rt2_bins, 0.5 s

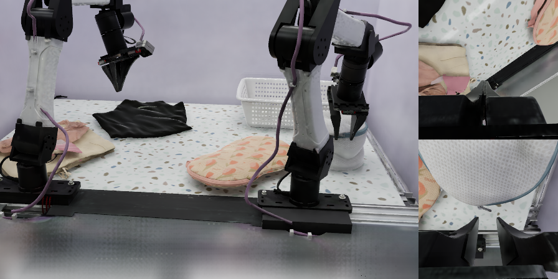R 188 -411 115, 33 1 -95, 2 -100 -1, 34. L 290 173 188, -14 -32 -94, -47 -81 35, 0. Camera -948 -181 547, 92 8 -37, 9 -100 1

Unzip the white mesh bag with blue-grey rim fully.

0 133 128 128 128 128 126 151 128 128 128 128 128 128 255
